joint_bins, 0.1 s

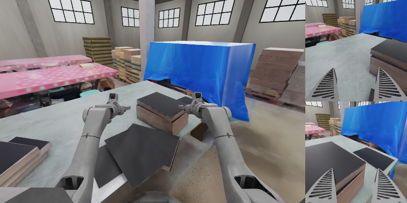R joints -67 -1 0 -103 -1 -55 0, 520 -244 227, 90 -3 -43, -2 -100 3, 119. L joints 67 0 0 -102 0 55 0, 520 235 217, 90 1 -44, 0 -100 -1, 119. Base. Camera -236 25 665, 88 -2 -47, -1 -100 1

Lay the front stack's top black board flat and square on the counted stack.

128 128 128 128 128 128 128 253 128 128 128 128 128 128 128 252 129 128 128
